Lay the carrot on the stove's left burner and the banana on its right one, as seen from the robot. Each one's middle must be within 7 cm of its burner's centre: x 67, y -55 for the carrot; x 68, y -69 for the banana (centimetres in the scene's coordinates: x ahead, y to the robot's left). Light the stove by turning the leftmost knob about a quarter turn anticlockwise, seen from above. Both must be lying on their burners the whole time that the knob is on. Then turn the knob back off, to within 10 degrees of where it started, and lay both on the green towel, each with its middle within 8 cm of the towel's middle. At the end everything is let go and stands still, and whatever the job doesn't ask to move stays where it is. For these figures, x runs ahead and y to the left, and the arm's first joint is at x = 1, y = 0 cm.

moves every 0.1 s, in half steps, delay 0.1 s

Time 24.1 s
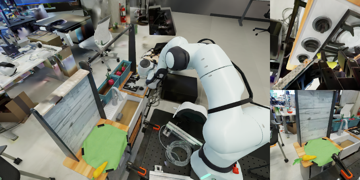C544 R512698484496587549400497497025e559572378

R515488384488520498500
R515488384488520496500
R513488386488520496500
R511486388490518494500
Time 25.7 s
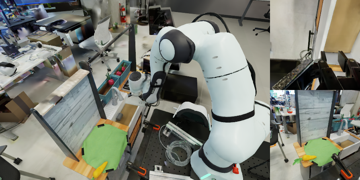C544 R504699423505595529402499522025e545547358

R478484413502506498500
R476484417504504496500
R474484419506504496500
R472484421506504498500
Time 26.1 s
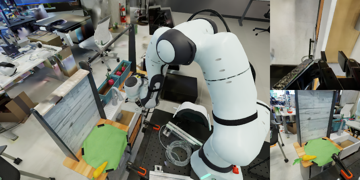C544 R498699409506596527403499524025e541544352

R470486421506504498500
R470486421506506498500e471480443
R470486423506506498500e471480443
R468488423506508498500
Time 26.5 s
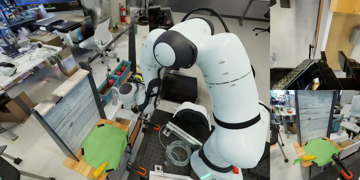C544 R492699395507596528403500524025e537542346

R466488423506510498500
R466490423506512498506
R464490423506514498507
R462490421504514500508
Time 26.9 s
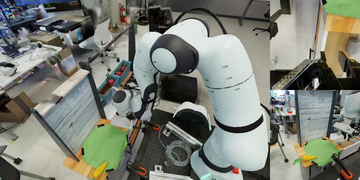C544 R487699382508595529404500527029e532541339

R460492419504514500500
R460492419504516500500
R460492421504516500500
R456494421506518500506
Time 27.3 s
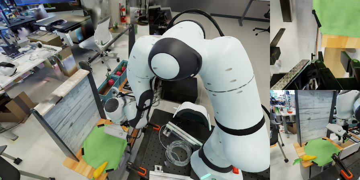C544 R481700369510595528405501531034e529540333

R454494423506518500506
R450496425506518500508
R446498425506518500500
R444500427506520500506
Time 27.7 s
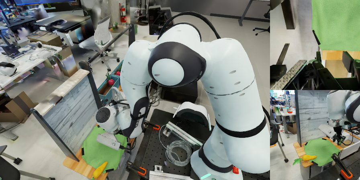C544 R475700356512595528407501537042e527540327

R442504425504520500500
R440510426504520500506
R440514426504520500500
R440518426504520500507
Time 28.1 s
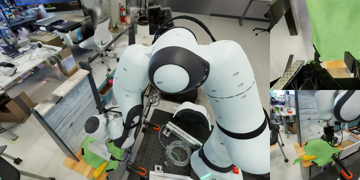C544 R468699343515595528410501544049e524541322

R440518424506520500500
R438518424506520500506e461538449
R438518424506520500500e461540445
R436522424504518500505
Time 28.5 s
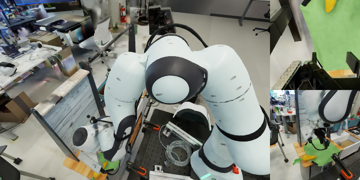C544 R462700331517595527414501551056e520544317

R436526426506516500500
R451524455506512500500
R453530459504512500500
R457532463504510500500e469544457
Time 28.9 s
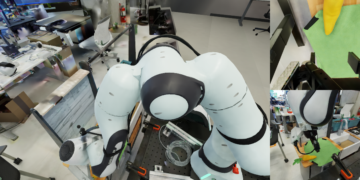C544 R455701319519594527417501555059e517548310

R457530463504510500500e471544453
R463524473504508500500
R465522477504504500500
R468522485
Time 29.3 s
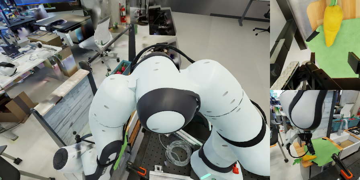C544 R452704313520594526419501558059e514552306

R470520491e483530466
R472520493e485530464
R474518491
R474518489
